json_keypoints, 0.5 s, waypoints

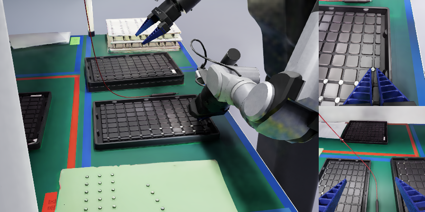R 328 -386 230, 81 11 -58, 12 -99 -2, 103. L 169 -165 28, 8 -70 -71, -99 -12 0, 13. Camera 467 914 616, -14 -89 -44, -99 15 0
{"right": {"points": [230.9, -398.5, 299.4, 320.4, -324.3, 231.0, 335.0, -446.8, 228.5]}, "left": {"points": [159.5, -81.0, 112.4, 153.0, -167.2, 27.6, 185.4, -163.4, 27.6]}}

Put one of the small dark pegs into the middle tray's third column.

{"right": {"points": [230.8, -398.6, 299.4, 320.3, -324.4, 230.9, 335.0, -446.9, 228.5]}, "left": {"points": [232.0, 64.2, 132.3, 263.2, -16.9, 47.1, 297.0, 6.0, 47.4]}}
